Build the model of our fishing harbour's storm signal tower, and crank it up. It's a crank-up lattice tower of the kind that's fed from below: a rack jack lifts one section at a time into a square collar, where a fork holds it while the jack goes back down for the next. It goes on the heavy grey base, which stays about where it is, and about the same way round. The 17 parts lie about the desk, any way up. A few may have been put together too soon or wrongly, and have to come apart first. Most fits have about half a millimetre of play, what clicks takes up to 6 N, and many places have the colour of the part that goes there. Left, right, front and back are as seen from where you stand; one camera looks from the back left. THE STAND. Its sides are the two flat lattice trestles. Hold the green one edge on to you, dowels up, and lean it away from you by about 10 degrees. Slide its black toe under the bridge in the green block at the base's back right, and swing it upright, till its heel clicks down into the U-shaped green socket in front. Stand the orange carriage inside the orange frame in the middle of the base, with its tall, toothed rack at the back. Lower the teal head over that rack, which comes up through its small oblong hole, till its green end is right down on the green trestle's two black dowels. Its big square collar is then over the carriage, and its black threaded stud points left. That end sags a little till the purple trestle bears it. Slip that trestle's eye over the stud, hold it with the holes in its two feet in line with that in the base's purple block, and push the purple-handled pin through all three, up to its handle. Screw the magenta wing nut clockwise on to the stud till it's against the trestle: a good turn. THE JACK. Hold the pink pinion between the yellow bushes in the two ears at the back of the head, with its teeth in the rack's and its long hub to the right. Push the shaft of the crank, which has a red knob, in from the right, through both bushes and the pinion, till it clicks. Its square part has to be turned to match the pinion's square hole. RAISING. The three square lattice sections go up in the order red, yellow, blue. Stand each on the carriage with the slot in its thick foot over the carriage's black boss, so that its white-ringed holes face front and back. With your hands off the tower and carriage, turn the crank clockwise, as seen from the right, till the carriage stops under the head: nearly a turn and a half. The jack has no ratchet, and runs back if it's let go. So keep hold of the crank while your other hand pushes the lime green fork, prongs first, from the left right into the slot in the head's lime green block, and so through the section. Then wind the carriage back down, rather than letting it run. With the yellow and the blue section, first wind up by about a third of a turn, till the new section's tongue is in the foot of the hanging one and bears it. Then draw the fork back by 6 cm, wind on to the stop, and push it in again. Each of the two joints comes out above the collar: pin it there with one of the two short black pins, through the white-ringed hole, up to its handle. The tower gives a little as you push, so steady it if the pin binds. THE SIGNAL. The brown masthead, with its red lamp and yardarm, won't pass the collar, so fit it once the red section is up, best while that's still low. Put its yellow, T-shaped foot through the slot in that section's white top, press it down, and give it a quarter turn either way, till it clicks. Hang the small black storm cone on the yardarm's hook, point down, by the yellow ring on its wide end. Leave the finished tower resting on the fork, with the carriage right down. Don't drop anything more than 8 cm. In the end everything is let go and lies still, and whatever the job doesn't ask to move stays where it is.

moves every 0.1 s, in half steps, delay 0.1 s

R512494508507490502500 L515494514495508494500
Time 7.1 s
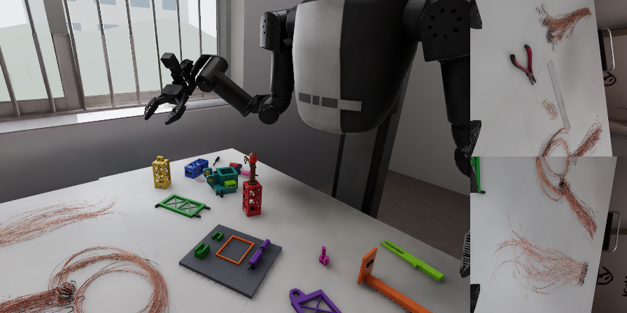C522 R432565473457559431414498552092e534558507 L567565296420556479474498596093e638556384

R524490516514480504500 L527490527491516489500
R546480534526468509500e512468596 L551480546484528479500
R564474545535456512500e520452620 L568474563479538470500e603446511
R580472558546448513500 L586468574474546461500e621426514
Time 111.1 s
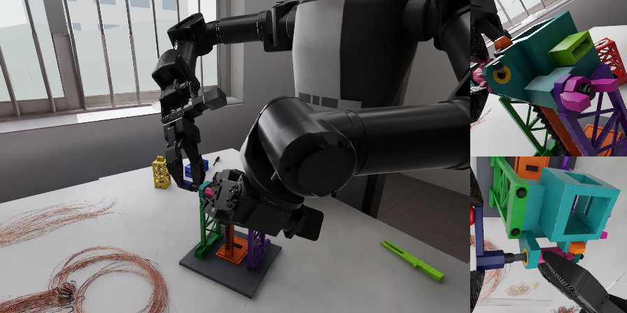C522 R477579386519570431458442430067e470496509 L489573376466541585469580449024e582519336

R513498494
R513498494
R512498495
R513498494
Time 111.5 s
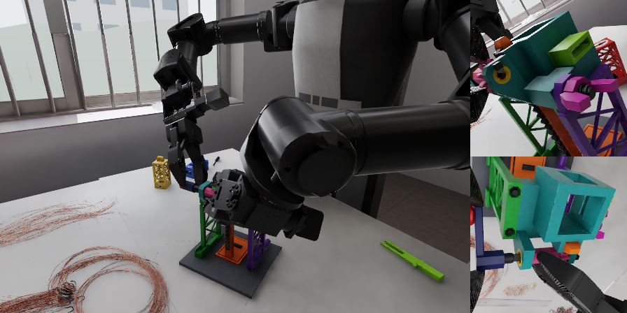C522 R478579385519570431458442430067e470496508 L489573376466541585469580449024e582519336

R513498494
R510498496
R506498498
R504498499
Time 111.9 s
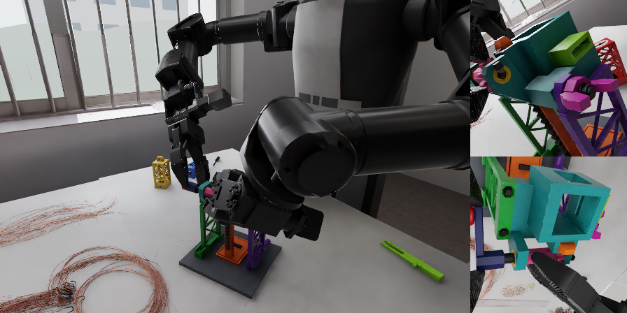C522 R480579384519570431458442430067e470497508 L489573376466541585469580449024e582519336

R504498499
R503498500
R503498500
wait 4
L500500500500500500484
L500500500500500500484
L500500500500500500489
L501500502502500499491
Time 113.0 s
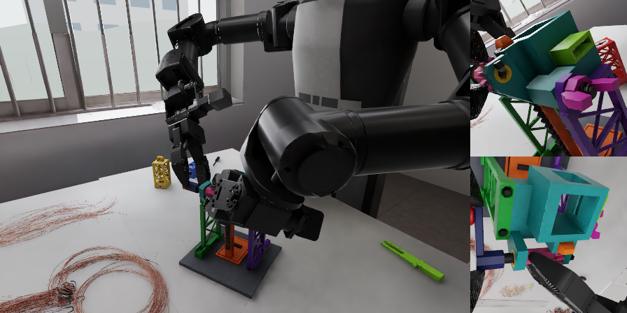C522 R480579384519570431458442430067e470497508 L489573376466541585469580449018e582519336

L501500502502500499491
L500500500500500500491
R503500497 L498500501
R509500495 L497500503
R512500492 L495500504
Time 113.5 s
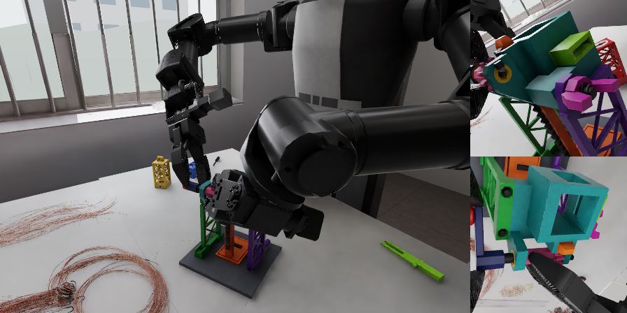C522 R480579384519570431458442430067e470497508 L489573376466541585469580449018e582519336

R516500491 L495500504
R521500490 L494500505
R524500487 L494500505
R523498490 L495500507
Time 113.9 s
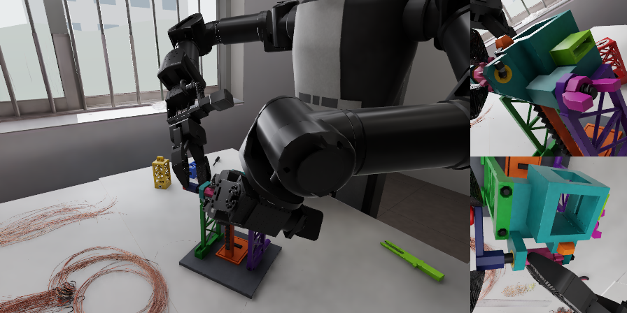C522 R480579384517571431458443430067e470497507 L489573376466541585470580449018e582519336

R523498490 L495498507
R525496492 L497498508
R525496492 L495498507
R523496490 L495498507
R523496490 L495500507
R523496490 L495498507
R523496490 L495498507
R516496494500496500490 L497498505
R509496498501498502490 L500500506
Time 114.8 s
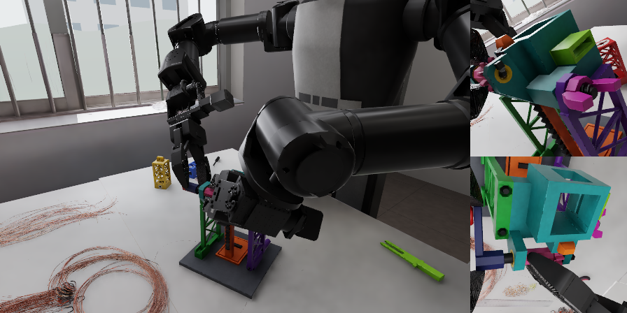C522 R480579384517571432457443430068e470497507 L489573376466541585470580449018e581519336

R504494502503498503490 L501500504
R497494503 L503500503
R494496502501500502490 L503500500
R491498502
